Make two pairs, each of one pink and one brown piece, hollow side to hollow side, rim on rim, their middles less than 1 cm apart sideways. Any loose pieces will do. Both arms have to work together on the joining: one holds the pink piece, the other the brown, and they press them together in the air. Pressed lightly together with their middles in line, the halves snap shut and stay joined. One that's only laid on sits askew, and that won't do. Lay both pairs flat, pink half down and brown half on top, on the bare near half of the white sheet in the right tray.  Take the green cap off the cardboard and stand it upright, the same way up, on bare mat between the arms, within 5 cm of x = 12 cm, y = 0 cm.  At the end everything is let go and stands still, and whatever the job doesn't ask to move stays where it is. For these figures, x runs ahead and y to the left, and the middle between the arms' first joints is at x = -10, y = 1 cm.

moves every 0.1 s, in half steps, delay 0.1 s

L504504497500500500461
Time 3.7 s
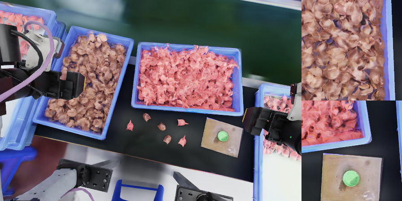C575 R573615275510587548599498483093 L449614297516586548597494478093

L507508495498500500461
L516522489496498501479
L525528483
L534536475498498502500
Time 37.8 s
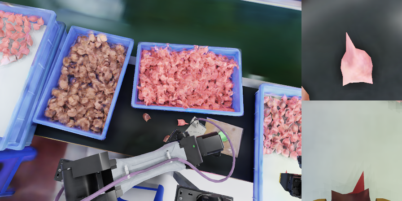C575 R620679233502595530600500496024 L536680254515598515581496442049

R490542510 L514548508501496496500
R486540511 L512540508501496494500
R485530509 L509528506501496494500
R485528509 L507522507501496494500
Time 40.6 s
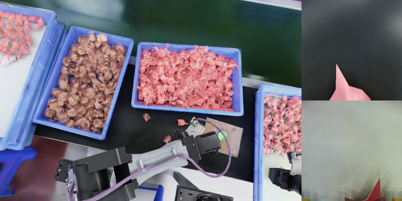C575 R619689236501595530600501495044 L539689255517597516582495443024

L493504497
L493504497
L493504497
L493504497
L493504497
L493504497
R500494500 L493494497
R500488500 L493484497
R500474500497490496500 L491460498
R502458500495480493500 L492434499
R502434500494464489500 L483414505
R506410499491452485500 L477392510
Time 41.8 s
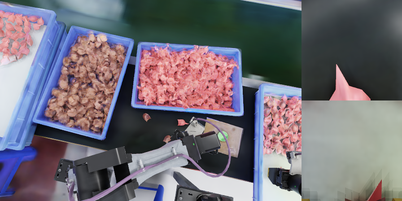C575 R618689236499596529600501498044 L537689255515598516583496444024

R506386499492446481511 L476382515500496488500
R496376499491444483511 L474382515498494480500
R485396495492454489506 L477402508498496480500
R453420501491456494500 L464424503494492479500
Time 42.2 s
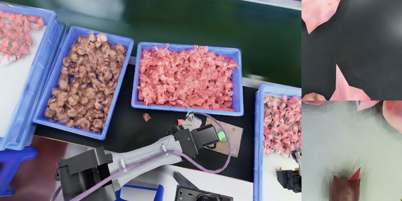C575 R620677236501596527598493521054 L533678260517597517585494448024

R424440506491454496500 L457438500489488476500
R422450508491458498500 L465444498489488476500
R410468509491458498500 L475436507490484465500
R405486505490458500500 L485432509492482459500
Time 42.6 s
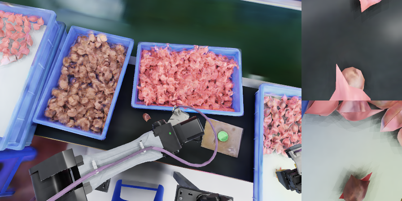C575 R612670238500597524591490540054 L524674262520597515589488456024

R411494502490462502500 L487436506492484459500
R413492504490460500500 L490432510494482454500
R416492505491458498500 L492432512495482452500
R420492505491462498500 L496436511496484454500
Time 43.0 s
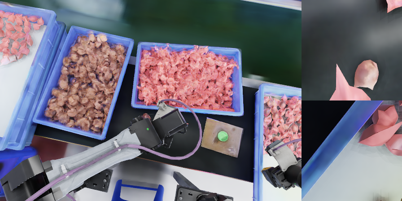C575 R599671240496598520581492558054 L516669266530594515592476468024

R418494505491462498500 L496432513497484452500
R416494505491460498500 L495430515497482450500
R423496502492464499500 L496434513498484454500
R421496502494464499500 L495430515499484451500
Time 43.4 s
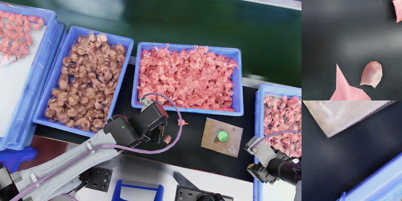C575 R587672243493598516567492574054 L509665269541590516591462481024

R419496501494462499500 L495430515501484449500
R423496500494464499500 L494434513501486453500
R423496502494464499500 L495428515501486453500
R421498502493464497500 L495426517503486451500
